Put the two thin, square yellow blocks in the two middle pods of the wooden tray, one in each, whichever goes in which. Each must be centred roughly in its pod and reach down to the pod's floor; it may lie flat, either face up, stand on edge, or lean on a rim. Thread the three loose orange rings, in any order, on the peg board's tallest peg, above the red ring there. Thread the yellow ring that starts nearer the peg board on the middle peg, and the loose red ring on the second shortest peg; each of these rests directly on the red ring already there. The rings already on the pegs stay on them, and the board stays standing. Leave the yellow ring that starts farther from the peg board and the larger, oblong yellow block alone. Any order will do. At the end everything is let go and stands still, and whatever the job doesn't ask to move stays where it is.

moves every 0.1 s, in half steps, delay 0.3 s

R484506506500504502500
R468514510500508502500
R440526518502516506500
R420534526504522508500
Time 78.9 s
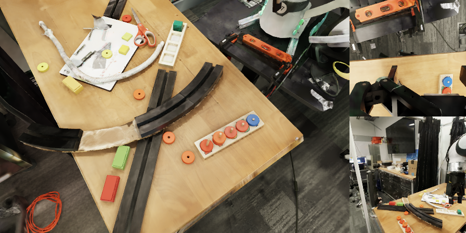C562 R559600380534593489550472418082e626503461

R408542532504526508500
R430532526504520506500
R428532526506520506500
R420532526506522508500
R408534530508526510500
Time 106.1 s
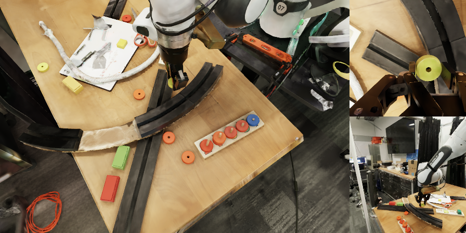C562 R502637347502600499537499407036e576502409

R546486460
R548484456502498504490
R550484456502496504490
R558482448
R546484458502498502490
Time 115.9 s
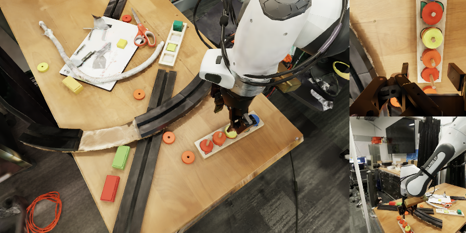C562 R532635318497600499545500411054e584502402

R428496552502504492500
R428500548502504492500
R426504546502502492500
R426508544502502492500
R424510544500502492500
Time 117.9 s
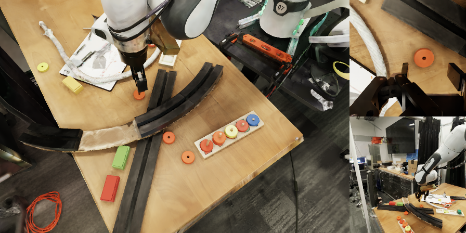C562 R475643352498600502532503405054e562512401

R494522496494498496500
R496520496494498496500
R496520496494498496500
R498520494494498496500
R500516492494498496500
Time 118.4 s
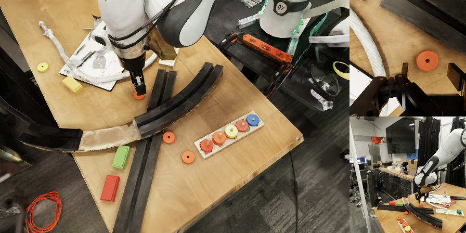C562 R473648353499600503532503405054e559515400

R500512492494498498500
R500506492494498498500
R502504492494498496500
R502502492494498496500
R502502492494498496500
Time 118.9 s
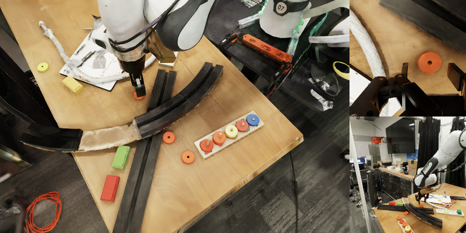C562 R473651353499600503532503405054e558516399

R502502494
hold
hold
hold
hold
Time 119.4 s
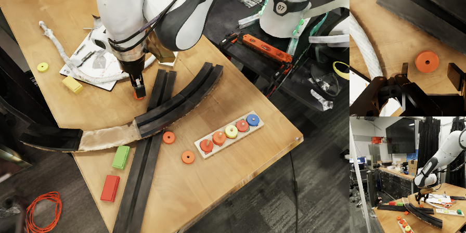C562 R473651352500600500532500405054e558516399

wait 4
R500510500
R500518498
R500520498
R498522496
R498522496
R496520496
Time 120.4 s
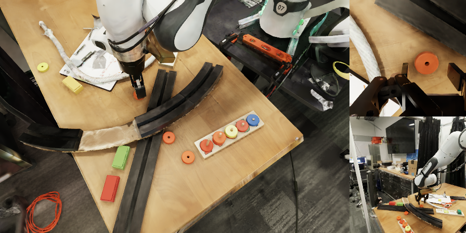C562 R473652352501600500533500406054e557517399

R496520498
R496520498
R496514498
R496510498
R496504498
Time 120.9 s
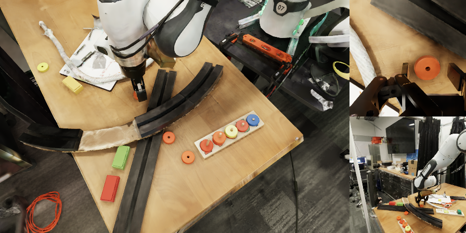C562 R474656352501600500533500405054e556519398

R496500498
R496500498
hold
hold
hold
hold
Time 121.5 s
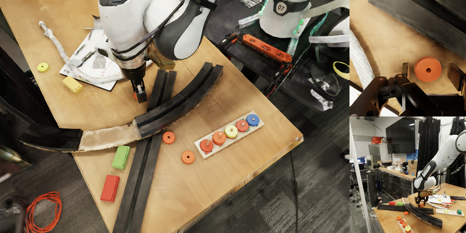C562 R473657352501600500533500405054e555520397

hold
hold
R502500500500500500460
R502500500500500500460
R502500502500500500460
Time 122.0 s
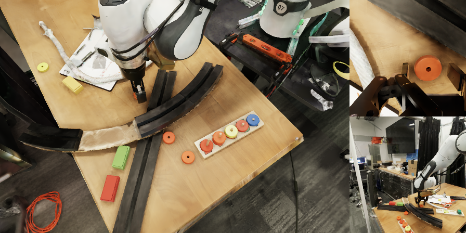C562 R473657352500600500533500406054e555520397

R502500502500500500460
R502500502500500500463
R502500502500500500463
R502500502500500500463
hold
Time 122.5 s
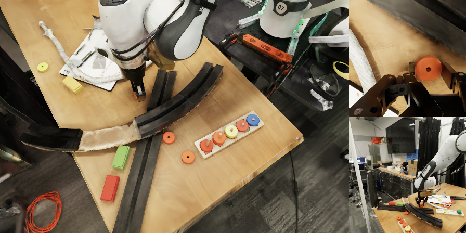C562 R473657352500600500533500406037e555519397

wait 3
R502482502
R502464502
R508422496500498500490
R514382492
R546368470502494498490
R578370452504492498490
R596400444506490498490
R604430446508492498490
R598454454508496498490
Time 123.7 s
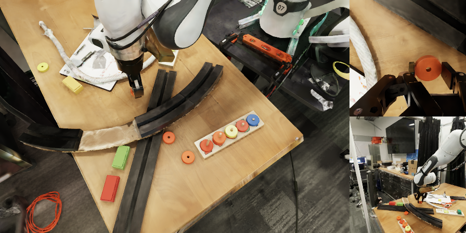C562 R473645347499600497534498406037e559515400

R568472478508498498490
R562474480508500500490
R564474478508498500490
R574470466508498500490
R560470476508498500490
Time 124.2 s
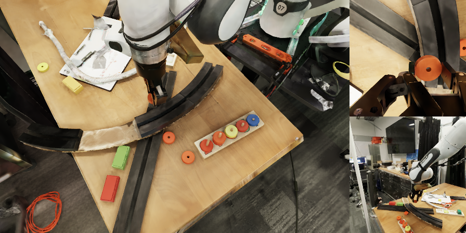C562 R488635334500600496540497408037e568509401

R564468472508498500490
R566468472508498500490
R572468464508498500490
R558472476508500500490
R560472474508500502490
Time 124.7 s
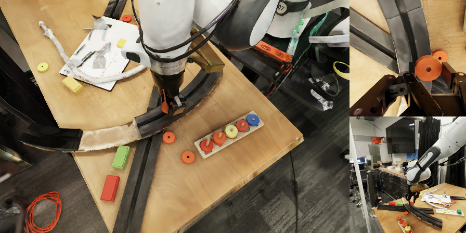C562 R499633326500600496543496410037e572507400

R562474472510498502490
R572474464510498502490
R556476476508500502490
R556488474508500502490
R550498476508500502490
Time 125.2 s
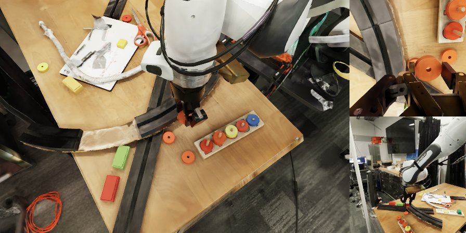C562 R510631317501600496546497411037e576507399

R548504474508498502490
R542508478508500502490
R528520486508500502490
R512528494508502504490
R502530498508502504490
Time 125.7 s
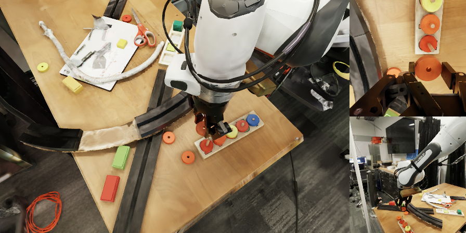C562 R521631309501600497549496413037e578507397

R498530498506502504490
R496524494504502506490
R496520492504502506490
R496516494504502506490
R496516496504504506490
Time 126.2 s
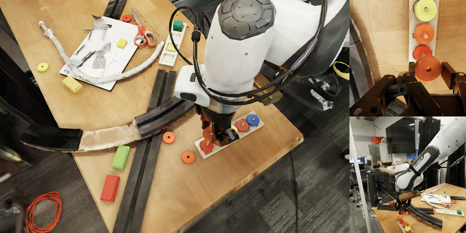C562 R524636308503600499550497413037e578508395

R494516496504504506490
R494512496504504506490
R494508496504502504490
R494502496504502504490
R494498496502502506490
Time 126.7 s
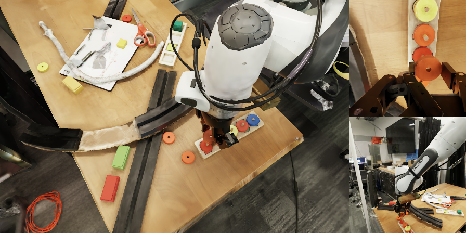C562 R525640308502600499550498413037e577509393

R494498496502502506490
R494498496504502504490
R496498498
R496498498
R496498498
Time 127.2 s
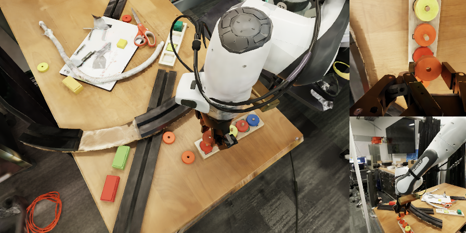C562 R524640308502600499550498413037e577510392

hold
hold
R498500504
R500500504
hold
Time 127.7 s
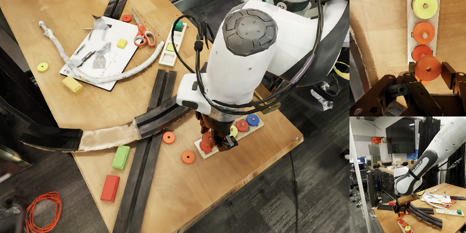C562 R524640307500600499549499413037e577510392

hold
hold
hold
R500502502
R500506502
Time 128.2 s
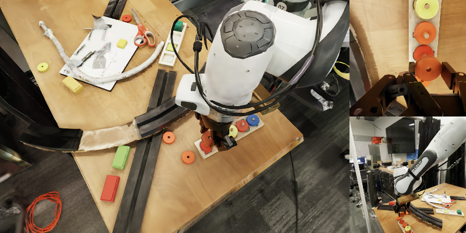C562 R524640307501600501549500413037e577510392

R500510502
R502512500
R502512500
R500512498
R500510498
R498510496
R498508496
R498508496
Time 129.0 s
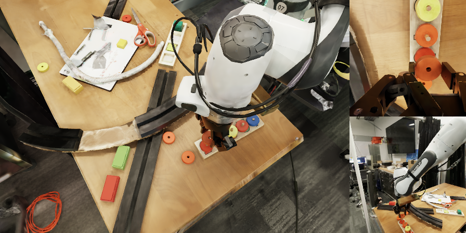C562 R524642308501600502549501413037e576511391

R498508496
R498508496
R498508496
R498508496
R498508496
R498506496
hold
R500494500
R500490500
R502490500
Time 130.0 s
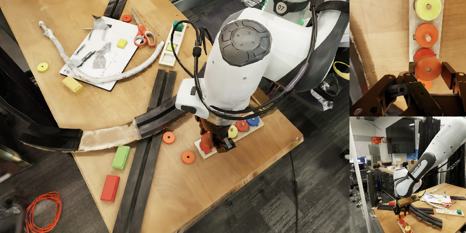C562 R524644307501600501549501413037e576512390

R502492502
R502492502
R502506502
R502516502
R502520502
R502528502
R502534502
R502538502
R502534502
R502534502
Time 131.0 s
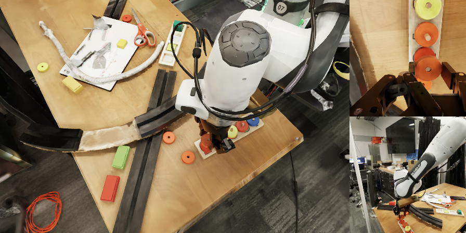C562 R524645307500600500549500413037e576512390

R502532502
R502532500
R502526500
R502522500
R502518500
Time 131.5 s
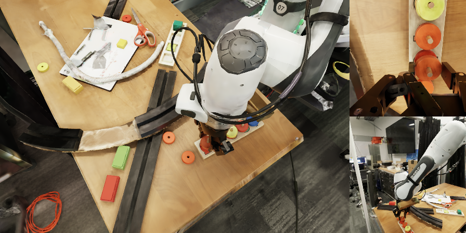C562 R524648307500600501549500413037e575513388

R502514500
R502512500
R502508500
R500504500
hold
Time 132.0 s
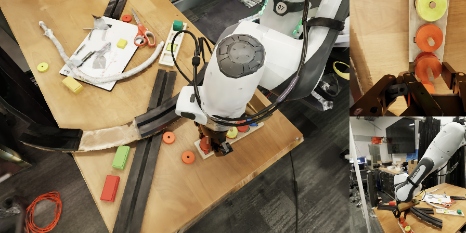C562 R524650307500600501549500413037e574514387

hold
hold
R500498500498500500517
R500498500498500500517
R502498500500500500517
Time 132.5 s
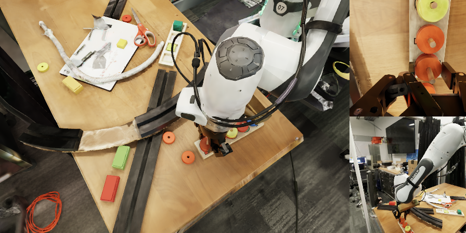C562 R524651307500600501549500413037e574515387

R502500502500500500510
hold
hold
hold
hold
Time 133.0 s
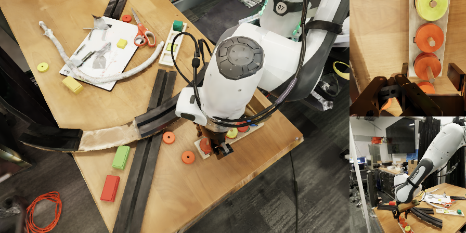C562 R524651307500600500549500413054e574515387

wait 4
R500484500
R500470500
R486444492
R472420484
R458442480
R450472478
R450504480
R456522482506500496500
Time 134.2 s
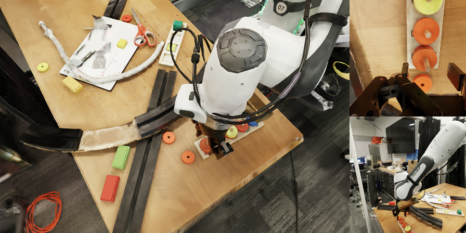C562 R522646305499600499549499413054e575514388

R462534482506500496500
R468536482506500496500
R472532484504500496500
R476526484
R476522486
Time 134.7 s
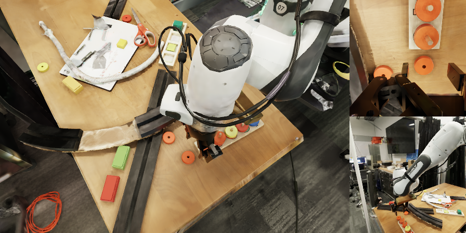C562 R515645302498600498549499413054e573515387

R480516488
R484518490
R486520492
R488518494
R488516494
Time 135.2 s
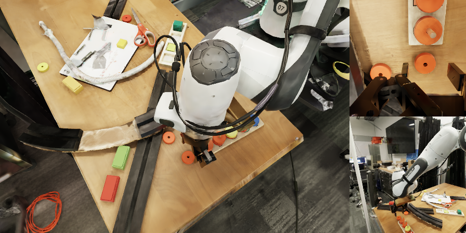C562 R513648301499600498548499412054e570519384

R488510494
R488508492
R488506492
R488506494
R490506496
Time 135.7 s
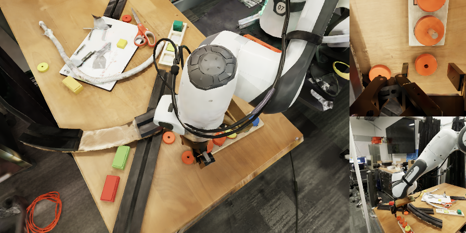C562 R512650301499600499548499413054e570520383

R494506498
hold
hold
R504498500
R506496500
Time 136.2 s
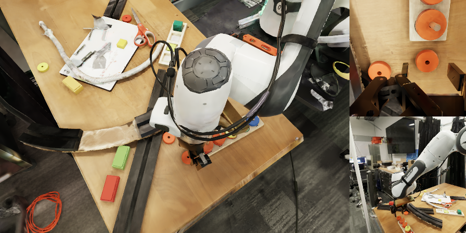C562 R510651300500600499549500413054e569521382

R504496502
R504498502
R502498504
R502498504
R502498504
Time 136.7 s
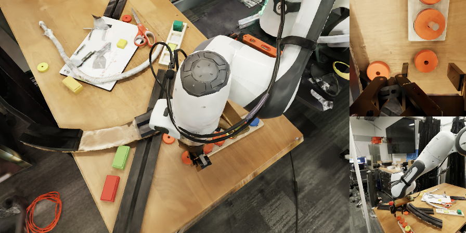C562 R511651300500600500549500413054e568522382

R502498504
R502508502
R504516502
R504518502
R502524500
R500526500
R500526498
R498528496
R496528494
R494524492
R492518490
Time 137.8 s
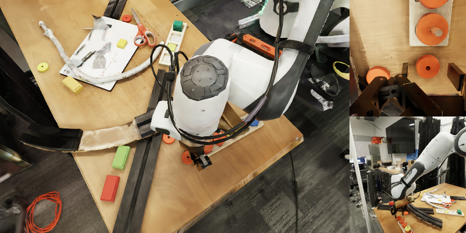C562 R512654301501600501549500413054e568523381

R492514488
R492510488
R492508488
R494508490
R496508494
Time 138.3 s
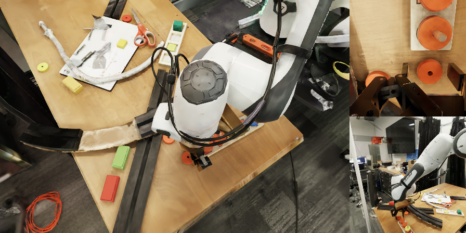C562 R512656301502600502549501413054e567524381

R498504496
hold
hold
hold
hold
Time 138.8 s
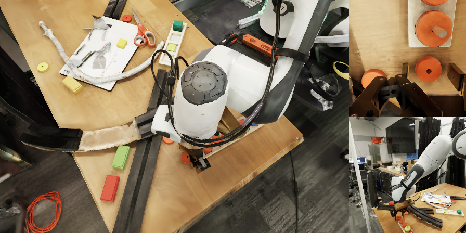C562 R511658300500600500549500413054e567525380

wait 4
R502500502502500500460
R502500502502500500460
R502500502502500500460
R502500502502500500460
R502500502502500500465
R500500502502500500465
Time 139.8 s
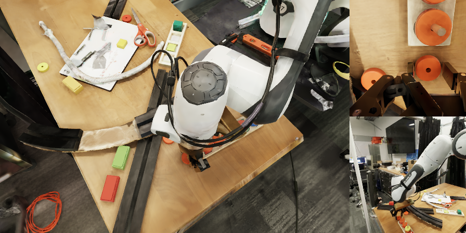C562 R511657300500600499549499413038e567525380

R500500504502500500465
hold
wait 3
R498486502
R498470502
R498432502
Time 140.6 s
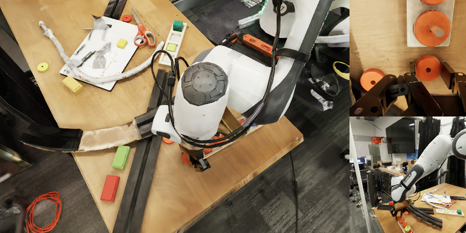C562 R511657300500600500549500413036e567524380

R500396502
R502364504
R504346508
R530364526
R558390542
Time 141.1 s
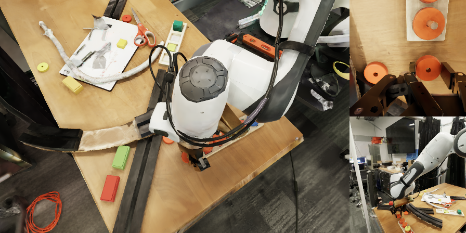C562 R511651299501600501549500413036e569522382

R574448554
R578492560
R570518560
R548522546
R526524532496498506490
